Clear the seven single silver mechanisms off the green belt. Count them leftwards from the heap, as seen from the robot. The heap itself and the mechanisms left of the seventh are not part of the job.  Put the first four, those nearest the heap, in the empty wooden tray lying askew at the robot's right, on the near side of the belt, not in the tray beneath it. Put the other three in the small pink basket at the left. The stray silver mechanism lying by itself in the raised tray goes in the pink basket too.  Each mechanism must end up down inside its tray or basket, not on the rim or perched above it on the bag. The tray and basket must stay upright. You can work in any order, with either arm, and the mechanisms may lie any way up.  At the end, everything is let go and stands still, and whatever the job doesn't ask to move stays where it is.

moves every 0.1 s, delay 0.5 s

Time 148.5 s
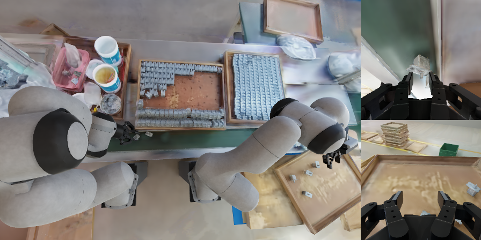C574 R743715241540551424412500453058e618621277 L464736281564577492513500599026e440577252

L499500499499500500494
hold
hold
hold
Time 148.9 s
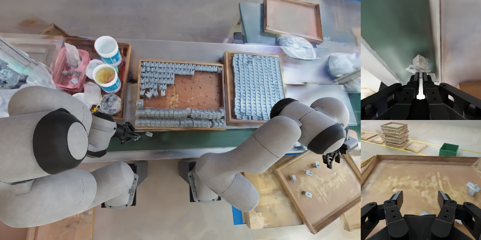C574 R743715241540551424412500453058e618621277 L464736281564576492513500599006e440577252

hold
hold
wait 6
L493492498
L486483497
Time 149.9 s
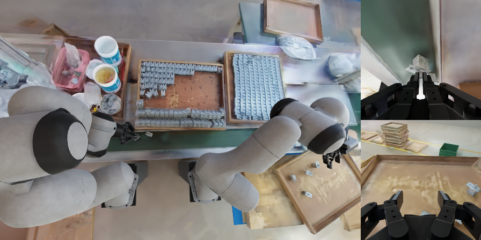C574 R743715241540551424412500453058e618621277 L464736281564576492513500599006e440577252

L480475497
L479467499
L478463503506506500494
L479462506510513500494
